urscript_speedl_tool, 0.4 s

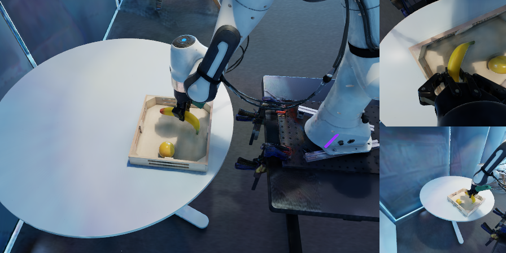R -21 855 690, -1 100 -1, -49 -1 -87, 33. Camera 906, 0 80 60, 100 0 0

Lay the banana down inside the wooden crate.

speedl(in_tool([0.000, 0.001, 0.033, 0.00, 0.00, 0.00]), a=5)
rq_move(255)
